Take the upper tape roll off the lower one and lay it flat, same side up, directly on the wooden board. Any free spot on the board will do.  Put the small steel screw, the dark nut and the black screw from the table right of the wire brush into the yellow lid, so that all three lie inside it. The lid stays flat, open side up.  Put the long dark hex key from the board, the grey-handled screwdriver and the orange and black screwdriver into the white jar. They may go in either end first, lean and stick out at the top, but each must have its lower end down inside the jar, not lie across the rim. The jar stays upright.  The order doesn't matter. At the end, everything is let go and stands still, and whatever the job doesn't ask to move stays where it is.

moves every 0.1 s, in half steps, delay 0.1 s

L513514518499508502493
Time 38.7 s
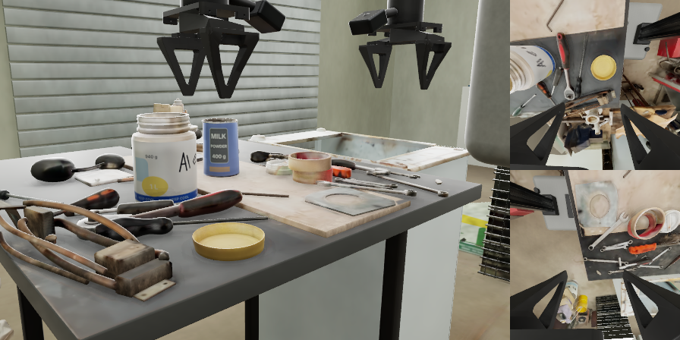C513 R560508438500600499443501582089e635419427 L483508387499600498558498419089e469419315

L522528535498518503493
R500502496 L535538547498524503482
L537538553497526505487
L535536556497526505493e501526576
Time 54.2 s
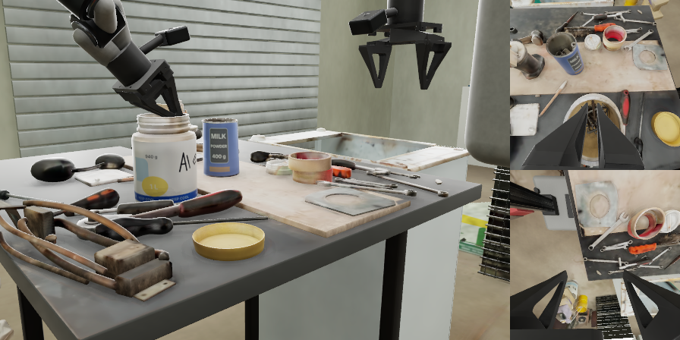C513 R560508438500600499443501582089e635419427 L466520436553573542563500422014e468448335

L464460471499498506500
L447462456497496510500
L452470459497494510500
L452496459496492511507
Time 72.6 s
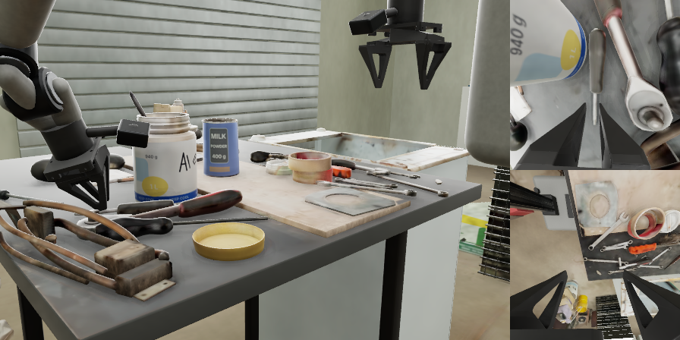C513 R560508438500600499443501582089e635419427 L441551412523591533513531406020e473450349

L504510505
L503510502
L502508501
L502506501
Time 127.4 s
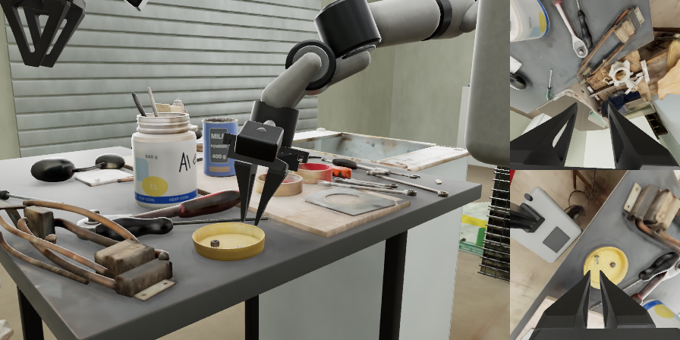C513 R498546379478596485404480518014e584468423 L437499379483598497515500401049e479397315

R533486519498520499500
R532484516498520499500
R524494511499512497500
R519496506499510497500
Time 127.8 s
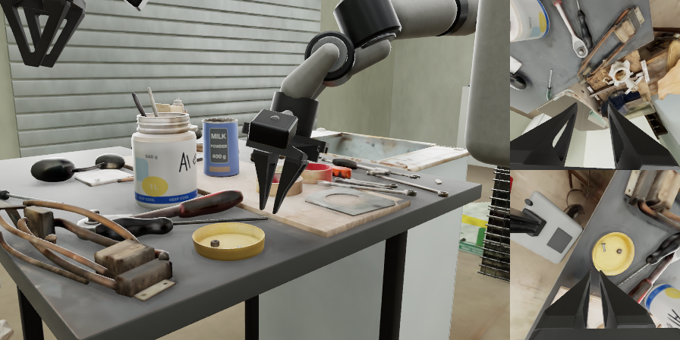C513 R503543382476596488406481529014e589468425 L437499379483598497515500401049e479397315

R520494505498510499500
R520494505498510499500
R521498503497508498500
R517496503497508498500
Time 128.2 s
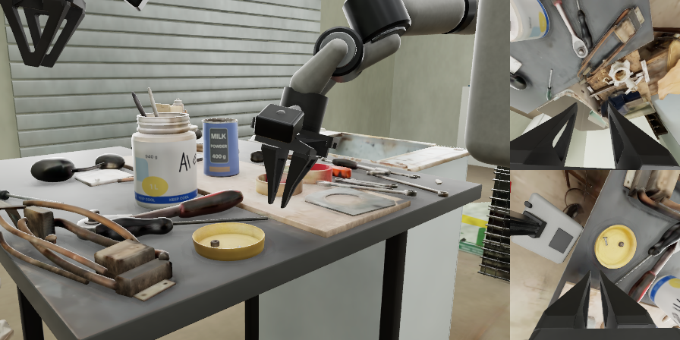C513 R506542384475596489408480534014e591468425 L437499379483598497515500401049e479397315

R515496502498508499500
R514496503498508499500
R512496502498506499500
R511498501
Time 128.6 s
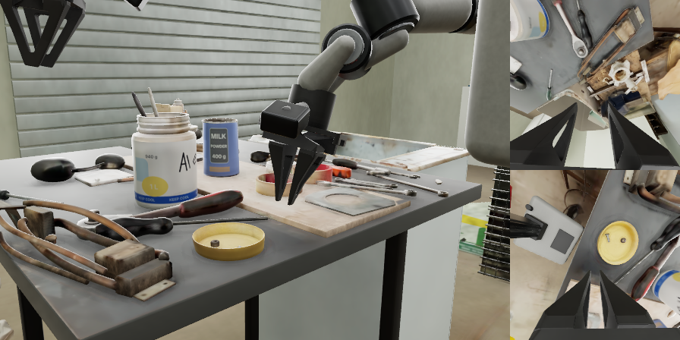C513 R508541384475596489410481539014e594468426 L437499379483598497515500401049e479397315

R506498501
R504498500
R504500500
R504500500
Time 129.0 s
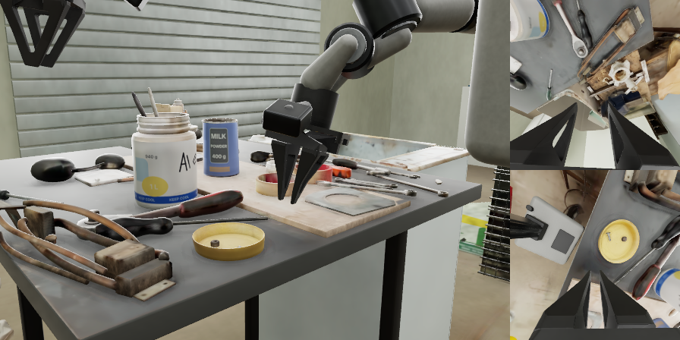C513 R509541385475596489410481539014e594468426 L437499379483598497515500401049e479397315

hold
hold
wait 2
R496500507500504500500e500500500
R486500529501512503500e500502500
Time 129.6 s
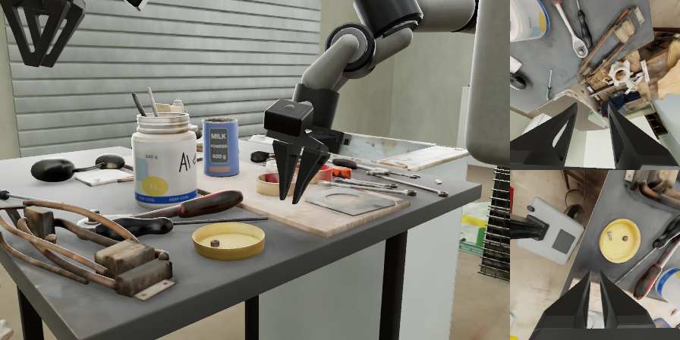C513 R510541385476596489410482540014e595467426 L437499379483598497515500401049e479397315

R471502560503522504500e497502501
R460504597504536505500e495504502
R457508622503546504500e495506502
R459506640501552507500e495506502
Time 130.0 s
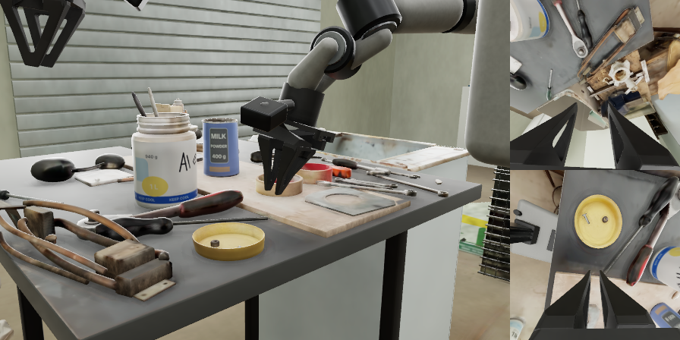C513 R504541399471596495420479556014e594468426 L437499379483598497515500401049e479397315

R467502661502560508500e495506502
R485500675502566505500e495508502
R504502681500572504500e495508502
R526502682497574505500e495508502
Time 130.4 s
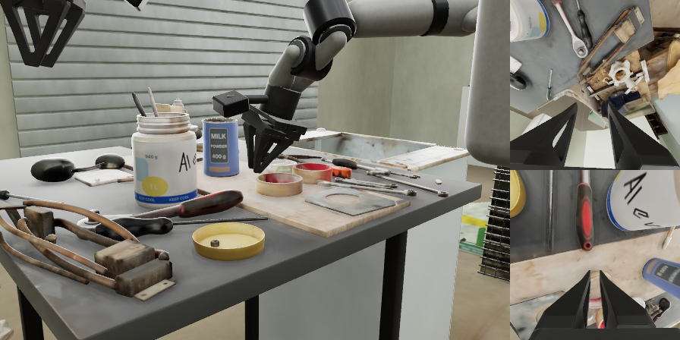C513 R499541434467594511453474585014e594469427 L437499379483598497515500401049e479397315

R549506674495576504500e498508503
R572510662495576502500e499508502
R590514642491574500500e499508502
R597516617487570499500e502508501
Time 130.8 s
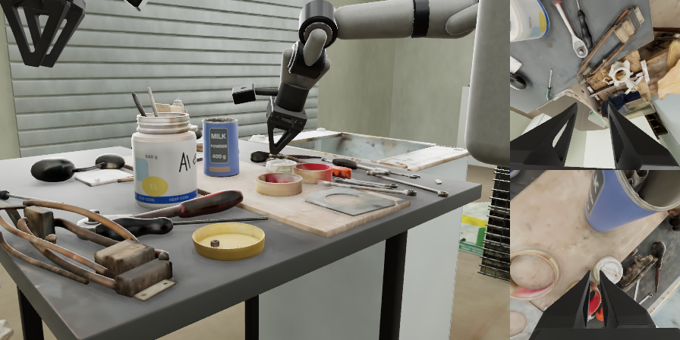C513 R508540467473593524499475597014e594470428 L437499379483598497515500401049e479397315

R603520594484568500500e502508501
R601522570484562500500e503508499
R594524548484554500500e503508499
R581524532484544500500e503508499
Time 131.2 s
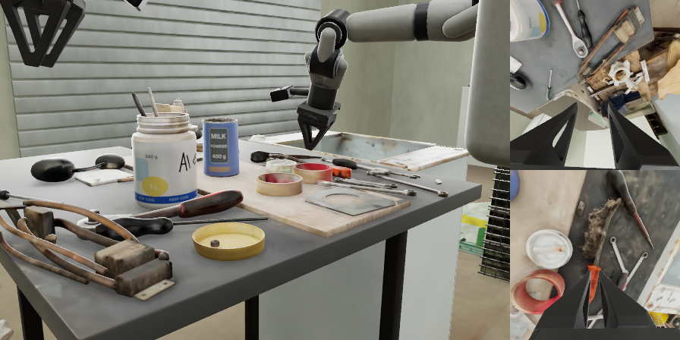C513 R531542491486596526549484585014e595471429 L437499379483598497515500401049e479397315

R565522518486536501500e501506498
R544518507487526502500e499506497
R523512499492516502500e499504497
R506508494495506502500e497504498
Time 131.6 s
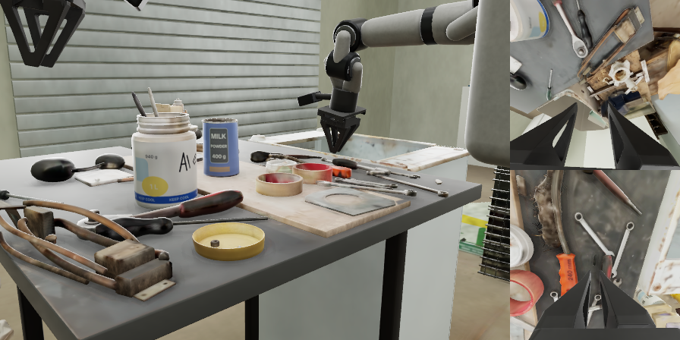C513 R544545495491597521568491573014e596471429 L437499379483598497515500401049e479397315

R497506494
R496506495
R495504497
R497504498
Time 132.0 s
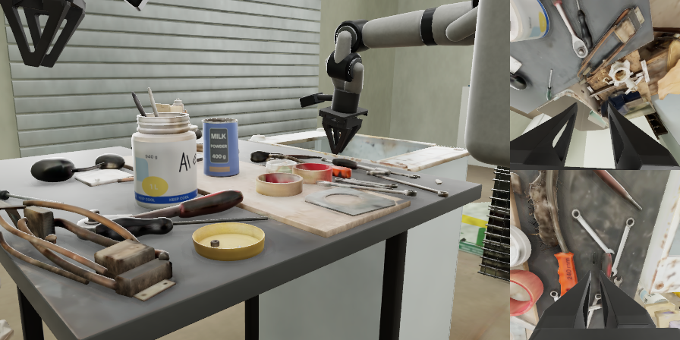C513 R545546495492598520569491572014e595472429 L437499379483598497515500401049e479397315

R497502498
hold
hold
R495512504
R493524508
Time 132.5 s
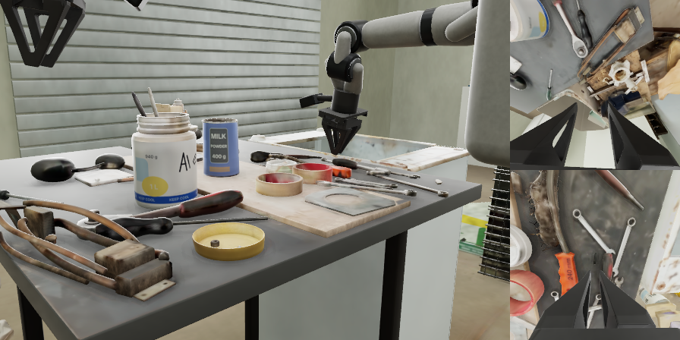C513 R545547495492598519569492572014e595471429 L437499379483598497515500401049e479397315

R491530511
R484522516
R482514513
R487510507
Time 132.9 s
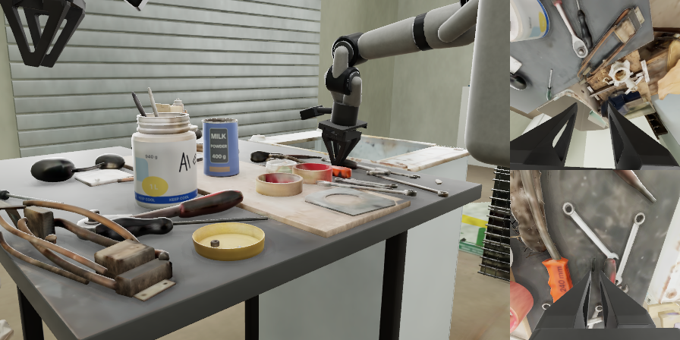C513 R545553496492598518570493571014e590470429 L437499379483598497515500401049e479397315

R491508504
R493508505
R493504505
R493504505
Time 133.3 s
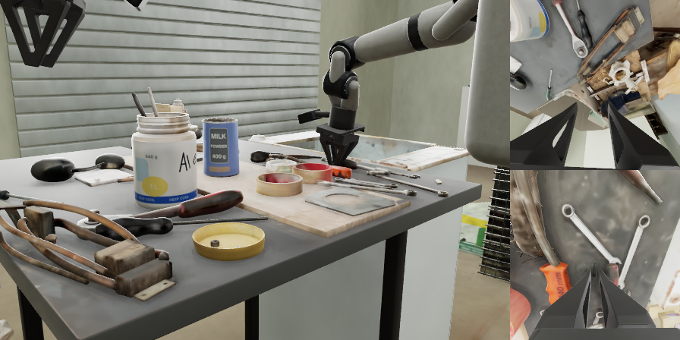C513 R544555497492598518570493571014e588469429 L437499379483598497515500401049e479397315

R496504503
R495504504
R495504504
R495502502
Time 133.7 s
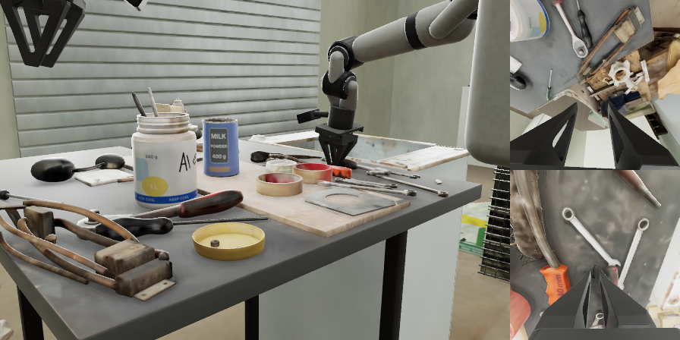C513 R543555497492598518570493571014e587468430 L437499379483598497515500401049e479397315

R495504502503498502495
R496504503503498502495
R500504500502500501495
R506502497501500498495e496494503
